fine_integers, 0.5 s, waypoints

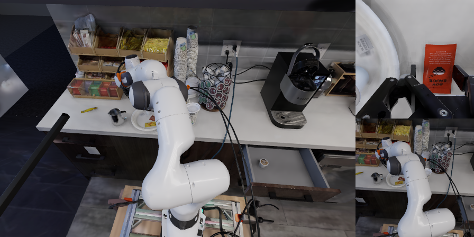R 671 369 16, -2 0 -100, 81 59 -2, 60. Camera -204 2 852, 67 8 -74, 12 -99 0
67111,36870,1572,-14179,-27868,180,5970

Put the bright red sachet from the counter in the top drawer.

67876,37115,897,-14285,-28032,29,1936
